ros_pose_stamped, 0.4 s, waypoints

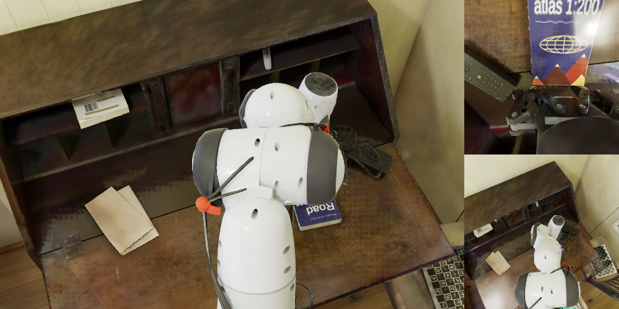R 542 -321 11, 14 1 -99, 10 99 2, 80. Camera -158 84 1198, 53 -17 -83, -32 -95 -1
pose: {position: {x: 0.5415, y: -0.3208, z: 0.0106}, orientation: {x: 0.050, y: 0.996, z: 0.008, w: 0.071}}
gripper: {position: 0.0804}

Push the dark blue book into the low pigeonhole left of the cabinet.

pose: {position: {x: 0.4830, y: -0.3161, z: 0.0121}, orientation: {x: 0.045, y: 0.996, z: 0.000, w: 0.083}}
